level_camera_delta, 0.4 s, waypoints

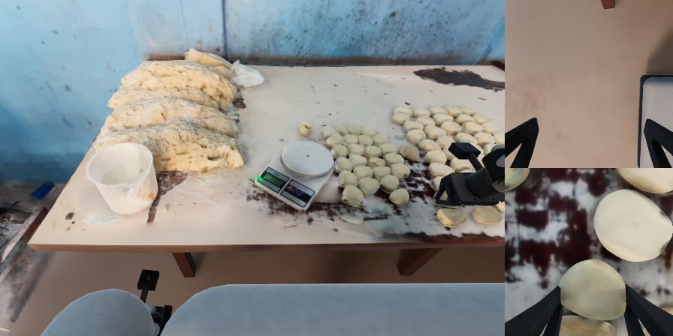R 486 495 372, 0 95 32, 100 0 0, 48. L -281 742 175, -22 92 32, 97 24 -1, 89. Base. Camera 515, 0 72 70, 100 0 0

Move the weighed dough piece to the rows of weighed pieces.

R498502500500500500499 L500500500
